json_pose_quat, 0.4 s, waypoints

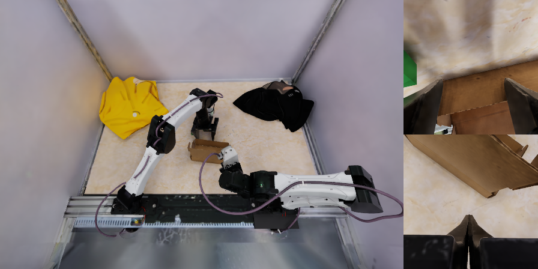R 135 -100 107, 74 33 -59, 46 -89 7, 0. L 327 -15 30, -22 -16 -96, -18 -96 20, 75. Camera -111 -19 855, 49 3 -87, 0 -100 -3
{"right": {"position": [0.135, -0.100, 0.107], "rotation": [0.077, -0.862, -0.225, -0.447], "gripper": 0.000}, "left": {"position": [0.327, -0.015, 0.030], "rotation": [0.093, 0.985, -0.100, -0.104], "gripper": 0.075}}

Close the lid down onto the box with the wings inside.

{"right": {"position": [0.165, -0.043, 0.132], "rotation": [0.106, -0.849, -0.181, -0.485]}, "left": {"position": [0.316, -0.020, 0.039], "rotation": [0.104, 0.982, -0.086, -0.129], "gripper": 0.076}}
